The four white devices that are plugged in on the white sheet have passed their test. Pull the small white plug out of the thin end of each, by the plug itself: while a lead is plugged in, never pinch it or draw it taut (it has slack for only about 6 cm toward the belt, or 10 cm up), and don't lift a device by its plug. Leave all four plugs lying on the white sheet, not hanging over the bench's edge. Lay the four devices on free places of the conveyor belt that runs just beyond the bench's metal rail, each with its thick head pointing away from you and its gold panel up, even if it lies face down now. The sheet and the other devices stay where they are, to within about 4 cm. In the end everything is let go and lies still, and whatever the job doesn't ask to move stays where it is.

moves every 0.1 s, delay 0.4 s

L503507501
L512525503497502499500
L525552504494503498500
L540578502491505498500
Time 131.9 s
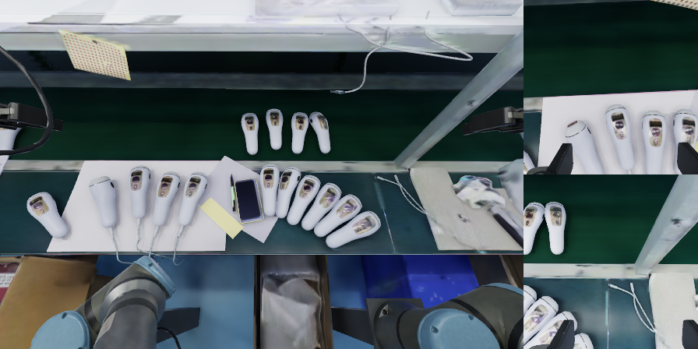C562 R611593325501589545600498502087 L389593324502588547600499498088

L553597495489505498500
L563608484488506500500
L567612470487507501500
L565609457488507503500
L557597448489507504500
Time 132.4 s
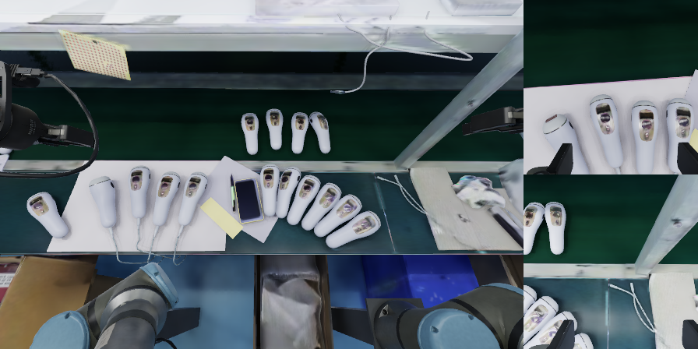C562 R611593325501589545600498502087 L399613325506592540600497494088

L546582445492505504500
L532561451494504504500
L519538467497503503500
L507516485
L502504497
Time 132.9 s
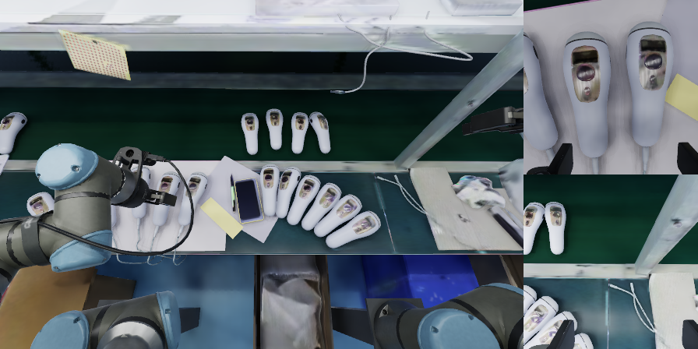C562 R611593325501589545600498502087 L428661308506598521599498484088

hold
hold
hold
hold
R492503505499500501500
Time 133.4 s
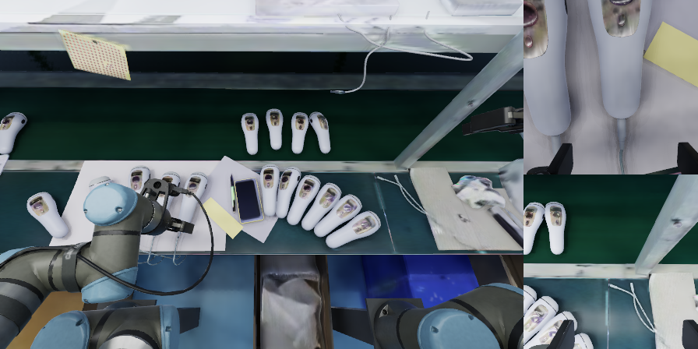C562 R611593325501589545600498502087 L434675297503598517598500480088

R469512519498500504500
R435526536495500509500
R402541545492500512500
R379555542488501513500
R366563529486501512500
R365567513485502510500
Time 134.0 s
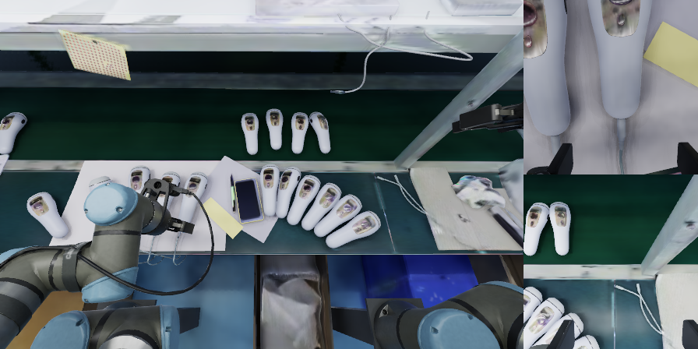C562 R608594327500590544600499502087 L434675297503598517598500480088

R377564497486501507500
R402554488489502505500
R438536488493501503500
R473517494496501501500
R494504499
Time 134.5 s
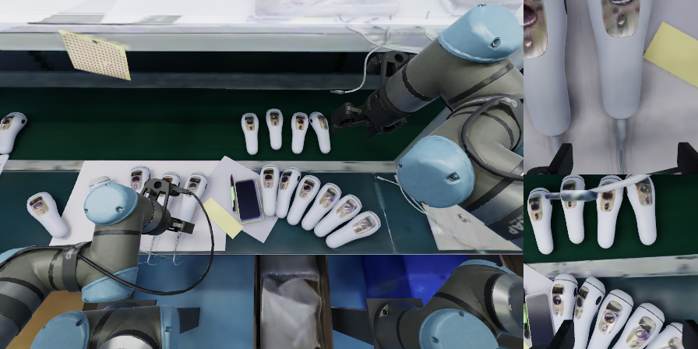C562 R549621343482595526598519498087 L434675298503598517598500480088

hold
hold
hold
R489502502500500501500
R462510505498501504500
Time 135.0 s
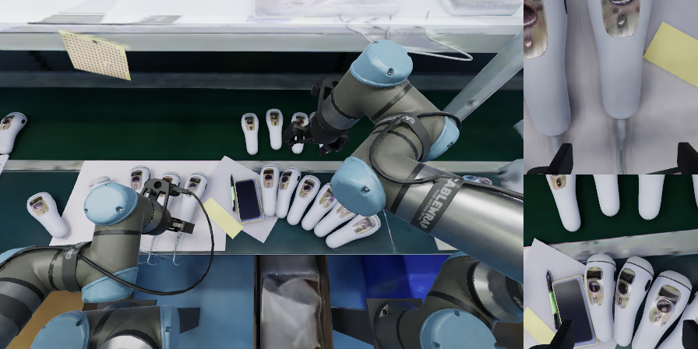C562 R528633339480596517598522495087 L434675298503598517598500480088

R425522507495501508500
R392535505491501511500
R372549498489501512500
R364561488487502512500
R370568476486501510500
R387568469486501509500
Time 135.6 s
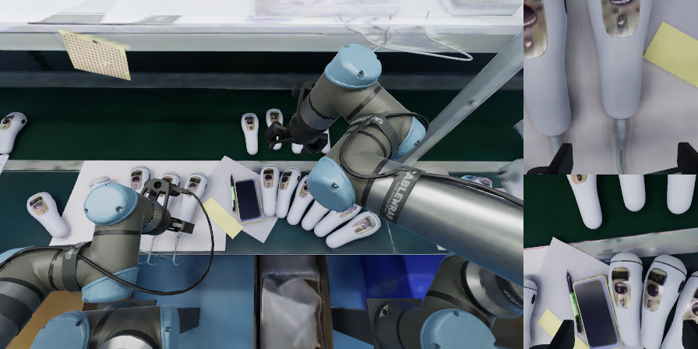C562 R510638341474595514596527493087 L434675298503598517598500480088

R413558469489500506500
R446540477492500504500
R476518489497500502500
R494505497
hold
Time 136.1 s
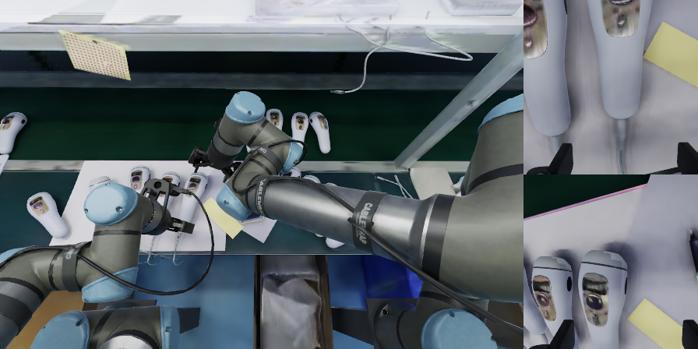C562 R454666332458591495590541485087 L434675298503598517598500480088

hold
hold
R498504499500500500494 L500503500500500500487
R496507498500500500494 L500507500500499500487
R495511498500500500491 L500511499499499500470
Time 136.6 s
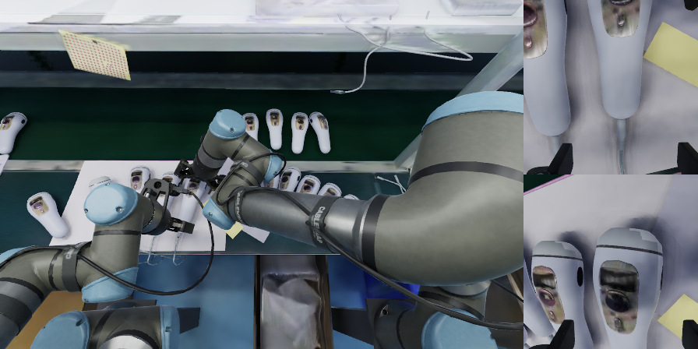C562 R444673328456589491589542482087 L434675298503598517598500480088

R495511498 L500512499499500500482
R495511499 L500512499500500500466
R495511499 L500513500500500500481
R494511499 L500514499500500500472
R494511499 L500515499499500500486
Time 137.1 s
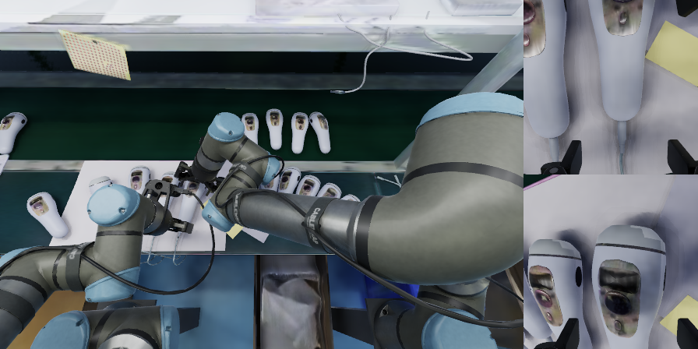C562 R443676328456589491589542482079 L434677298503598517598500481067

R494511499500499500495 L500515499500500500483
R494511500500499500495 L500515499500500500493
R495509500500500500493 L500514499500500500492
R495508500 L500512499
R498504500500500500460 L500507499499500500478
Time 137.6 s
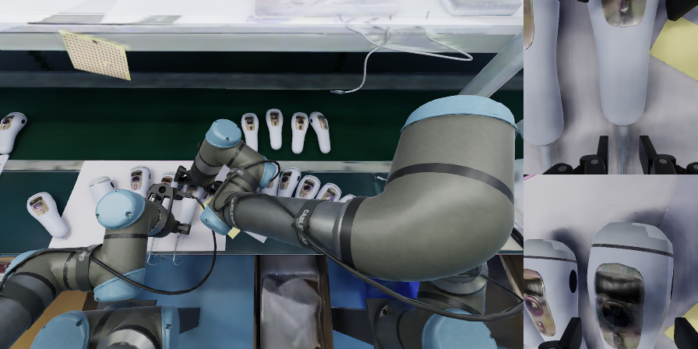C562 R441680327456589491589542482077 L434683298503598517598500481029

R499502500500500500460 L500504499500500500480
R500499500500500500460 L500501499500500500480
R500498500500500500460 L500501500500500500492
R501498502500500500460 L500501497499500500492
R501498505500500500460 L499501495500500500492
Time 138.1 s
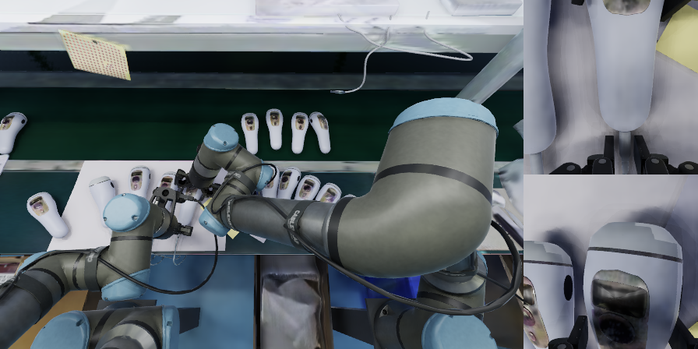C562 R439684327456589491589542483068 L434687298503598517598500481020

R502499508 L499501493
R501499510 L499501492
R501499506 L499500495499500500516
R500499502 L499500497499500500516
R500493500 L499493499500500500516
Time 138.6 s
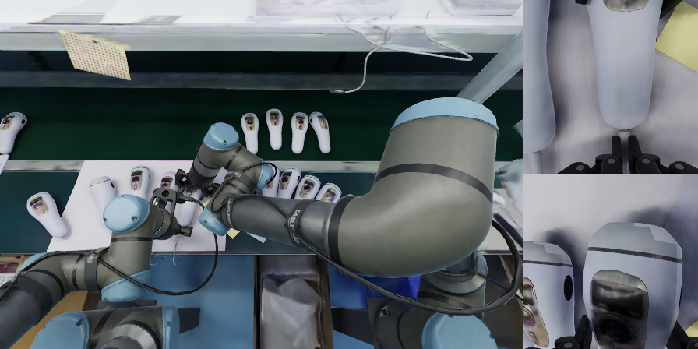C562 R440683327456589491589542483061 L434688297503598517598500481009

R500486500 L499487500500500500506
R507476498 L490478501500498497500
R513470497 L480474502499496494500
R519468495 L474470502499494492500
R519469495 L474470502499495493500
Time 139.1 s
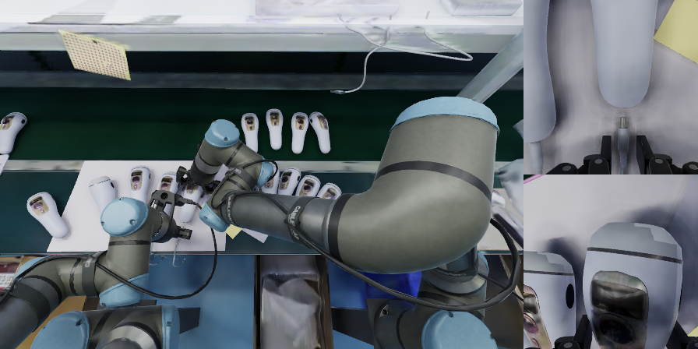C562 R440683329456589491589542482061 L434686296503598517598500481025

R516474496 L478475501499495493506
R513478497 L481479501499495493506
R507487499 L490489501499496495505
R503493499 L496495501
hold
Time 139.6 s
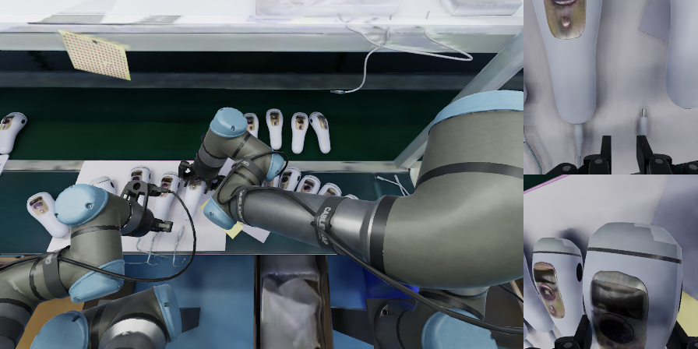C562 R446670327456589491589542482061 L425674296511598516599491487025

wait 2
R499499503
R494499510500499500490
R488500522500498499490
R482502533500497499490
R479504543500497499490
R477505551501496499490
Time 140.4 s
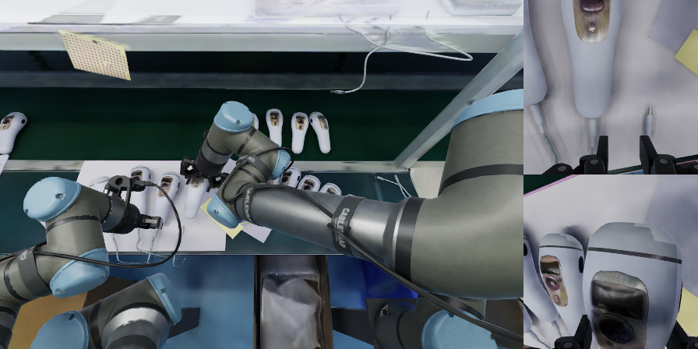C562 R449666327456589491589542483061 L421670297515598516599486491030

R477507558500496499490
R480508563500495499490
R484511566500495500490
R489512567500495500490
R495515566500495500490
